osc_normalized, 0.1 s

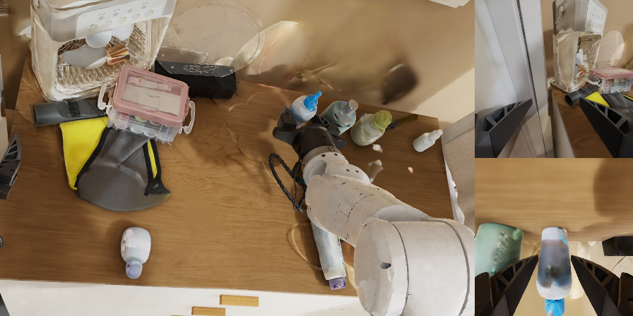R 625 -219 55, 87 1 -50, -1 100 0, 56. L 463 330 99, 93 -21 -29, -23 -97 -3, 90. Camera 131 207 873, 39 -31 -87, 1 -94 34

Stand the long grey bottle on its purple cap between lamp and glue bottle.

[-0.040, -0.008, 0.049, 0.000, 0.000, 0.000, -0.25, 0.000, 0.000, 0.000, 0.000, 0.000, 0.000, -1.00]
